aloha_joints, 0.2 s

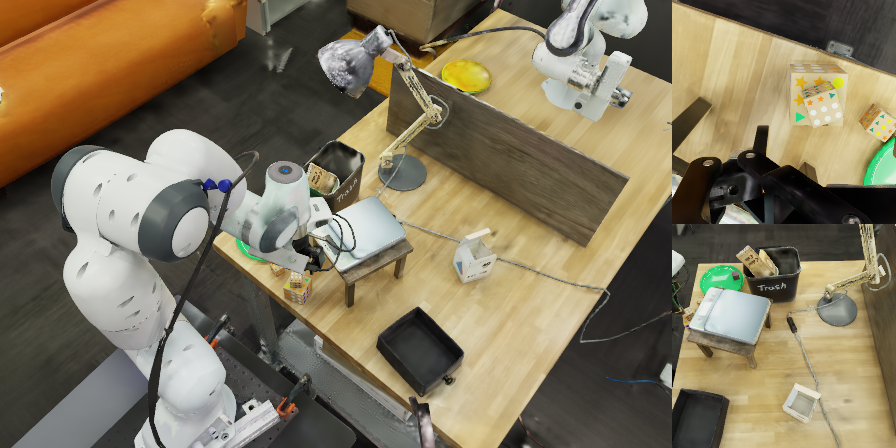R joints -7 -4 15 -160 3 156 -10, 378 52 142, 0 0 -100, -25 97 0, 85. Camera -133 -480 1295, 47 37 -80, 62 -78 0
[-0.116, -0.076, 0.258, -2.790, 0.049, 2.730, -0.172, 0.97]

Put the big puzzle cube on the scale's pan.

[-0.124, 0.016, 0.257, -2.783, 0.002, 2.808, -0.130, 0.97]
